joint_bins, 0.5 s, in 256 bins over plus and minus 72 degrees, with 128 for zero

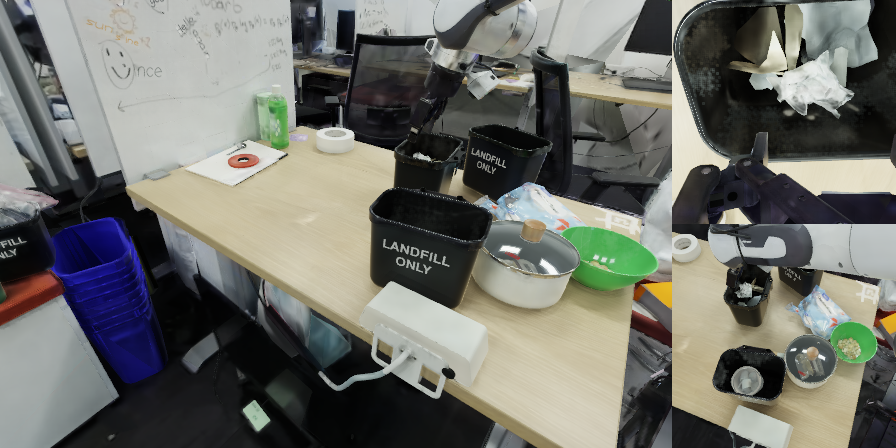R joints -19 47 5 -71 8 130 -39, 788 -182 181, 25 10 -96, -30 95 2, 89. Camera 262 501 468, 65 -53 -54, -63 -78 1

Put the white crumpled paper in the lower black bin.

128 133 128 126 128 135 128 255
